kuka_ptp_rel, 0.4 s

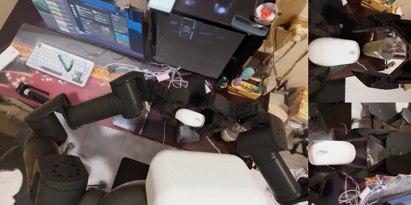R joints -25 -33 40 -121 16 54 75, 375 -30 148, 1 57 -82, 100 -1 1, 84. L joints -33 43 -52 -116 12 47 -52, 372 17 124, -1 -64 -76, -100 1 1, 62. Camera 104 65 1052, 30 9 -95, 30 -95 0

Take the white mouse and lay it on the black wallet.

R: PTP_REL {A1 0.89, A2 0.90, A3 0.65, A4 2.52, A5 0.17, A6 -2.24, A7 -1.71}
R: GRIP(83.4)
L: PTP_REL {A1 -0.01, A2 0.01, A3 0.05, A4 0.00, A5 0.00, A6 0.02, A7 0.00}
L: GRIP(54.6)
